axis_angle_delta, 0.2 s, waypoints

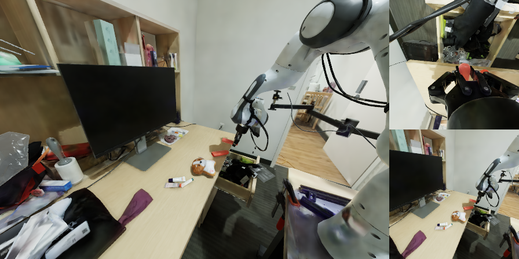R 448 -404 44, 21 -6 -98, -18 98 -10, 35. Camera 268 378 520, 49 -74 -45, -82 -57 4

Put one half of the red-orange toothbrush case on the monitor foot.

position: -0.8 0.2 1.0; rotation: -0.32 0.37 -0.87 1.3; gripper: 0.0
